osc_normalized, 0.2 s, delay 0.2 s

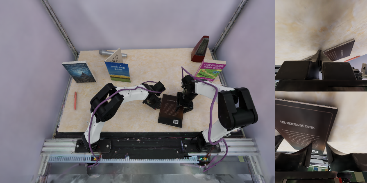R 215 -225 24, -2 14 -99, -19 -97 -14, 45. L 243 -83 13, 13 -20 -97, 79 -58 22, 0. Camera -108 20 863, 48 3 -87, 0 -100 -4

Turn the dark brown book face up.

[0.009, 0.035, 0.100, 0.002, 0.004, 0.001, 0.01, 0.000, 0.000, 0.000, 0.000, 0.000, 0.000, 1.00]
